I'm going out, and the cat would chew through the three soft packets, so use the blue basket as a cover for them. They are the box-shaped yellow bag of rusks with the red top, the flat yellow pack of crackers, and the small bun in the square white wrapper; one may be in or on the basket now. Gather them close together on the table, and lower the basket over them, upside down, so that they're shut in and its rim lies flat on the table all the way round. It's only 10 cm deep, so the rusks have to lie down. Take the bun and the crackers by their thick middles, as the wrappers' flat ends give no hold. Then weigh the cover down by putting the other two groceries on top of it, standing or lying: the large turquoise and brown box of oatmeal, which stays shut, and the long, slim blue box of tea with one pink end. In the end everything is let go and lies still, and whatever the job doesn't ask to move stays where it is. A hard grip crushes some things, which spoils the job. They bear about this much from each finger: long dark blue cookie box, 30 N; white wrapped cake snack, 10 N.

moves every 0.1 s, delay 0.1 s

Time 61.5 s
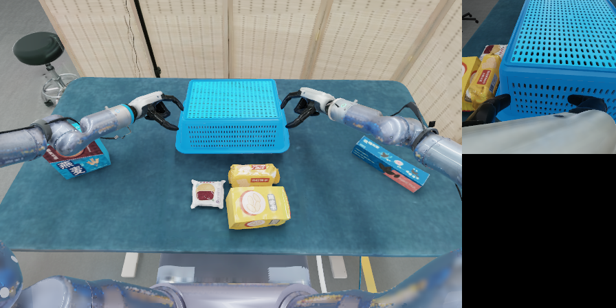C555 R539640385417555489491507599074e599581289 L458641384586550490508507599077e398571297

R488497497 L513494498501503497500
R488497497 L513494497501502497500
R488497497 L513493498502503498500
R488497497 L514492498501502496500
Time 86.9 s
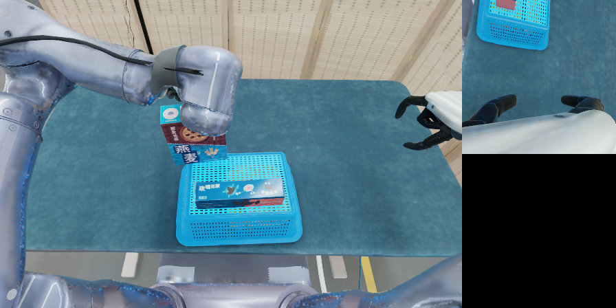C555 R590604341454585525491468594058e611556224 L478606351497599489488511599051e443541316

L537499493499504500490e534488494
L522499496
L522502495499502501490
L529504494498502502490
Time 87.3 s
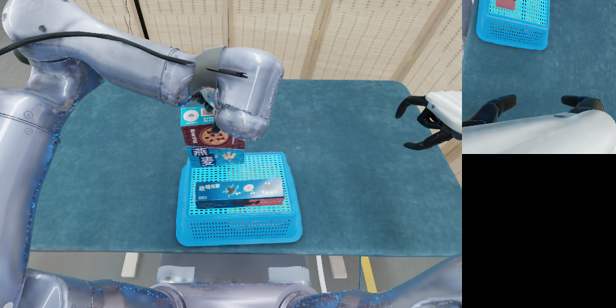C555 R590604341454585525491468594058e611556224 L490606348495599487491512599051e455538314

L537505493498503501490
L522503496
L513510497e513500496
L512517498e514504496
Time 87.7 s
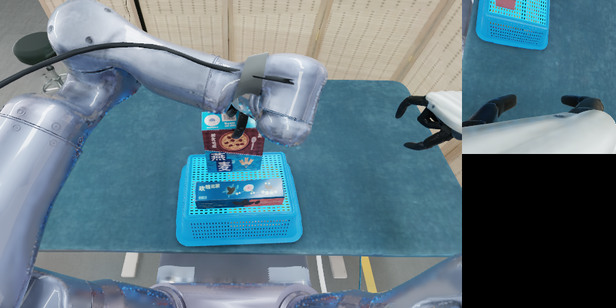C555 R590604341455586525491468594058e611556224 L500608346494599486494514599051e463540313

L509518498
L502514500
L499507501500501500523
L499503500500501500523
